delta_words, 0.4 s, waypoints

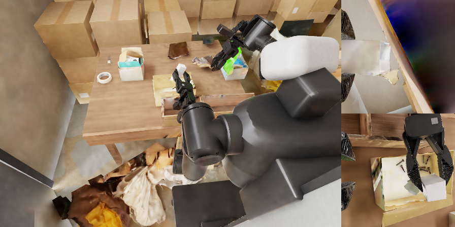R 241 649 839, -50 87 -1, -2 0 100, 30. L 55 695 869, -16 -10 98, -89 -41 -19, 45. Camera 1687, 0 79 62, 100 0 0

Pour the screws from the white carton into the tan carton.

R right 0 tipaway 0 open 1 L away 1 tipaway 2 cw 1 tipright 10 close 7
